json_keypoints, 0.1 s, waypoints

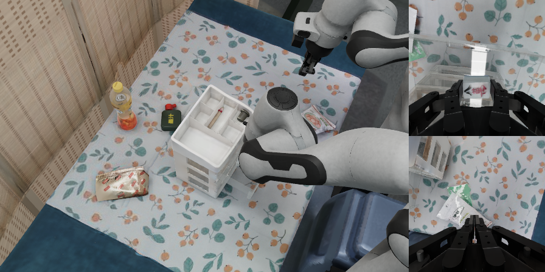R 324 -262 276, 16 3 -99, 16 -99 0, 1. L 387 23 182, 17 1 -99, -1 100 1, 41. Camera 264 610 1327, 20 -46 -87, -92 -39 0
{"right": {"points": [304.1, -265.5, 394.3, 322.1, -251.9, 275.9, 325.6, -273.1, 275.9]}, "left": {"points": [366.5, 22.5, 300.3, 386.1, 53.9, 182.2, 386.9, -7.1, 181.9]}}

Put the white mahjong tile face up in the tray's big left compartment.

{"right": {"points": [304.0, -265.5, 394.1, 321.9, -252.7, 275.7, 324.9, -272.5, 275.7]}, "left": {"points": [360.8, 32.1, 370.0, 382.5, 43.2, 252.0, 382.7, 22.0, 252.0]}}
